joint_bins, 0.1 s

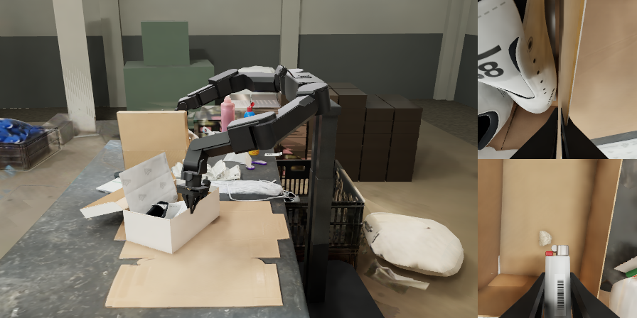R joints -83 43 100 -72 -98 -31 55, 585 -331 161, 30 -3 -95, -4 -100 2, 24. L joints 79 -50 -97 69 -44 -69 26, 505 461 114, 12 23 -97, -83 56 3, 3. Camera 484 1844 811, -10 -93 -34, -99 11 0

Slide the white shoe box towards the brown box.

131 120 127 142 128 131 125 50 126 133 132 127 130 124 123 0
